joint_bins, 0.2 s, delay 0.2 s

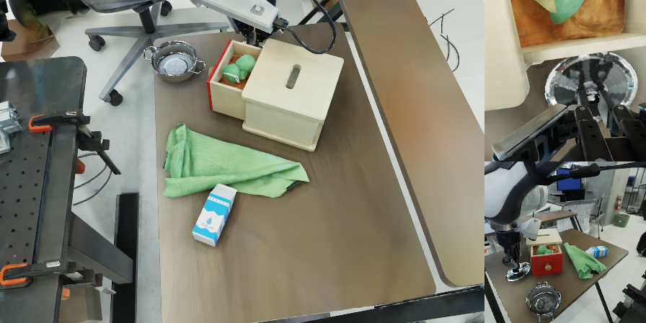R joints 20 71 12 -58 -15 127 -24, 676 346 35, -1 -2 -100, -85 53 0, 17. Camera 613 -237 624, 3 46 -89, 100 -6 0

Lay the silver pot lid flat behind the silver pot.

128 127 128 127 128 129 128 0
